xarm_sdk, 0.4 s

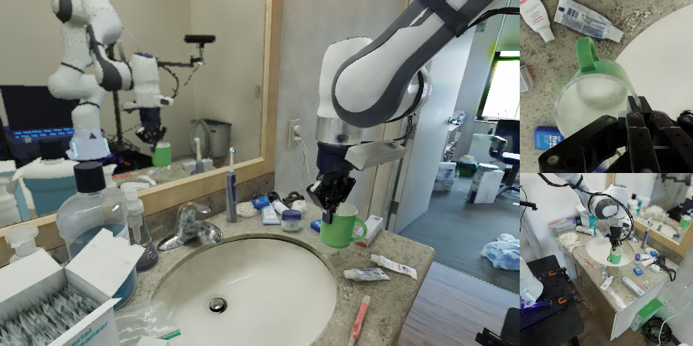R 510 -28 131, -2 -2 -100, 12 99 -2, 5. Camera 239 441 409, 68 -65 -33, -68 -73 4
arm.set_servo_cartesian([510.1, -27.9, 131.3, -178.6, -1.2, 173.2])
arm.set_gripper_position(51)

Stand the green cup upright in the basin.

arm.set_servo_cartesian([532.3, 34.2, 126.6, -178.5, -3.1, 174.8])
arm.set_gripper_position(3)
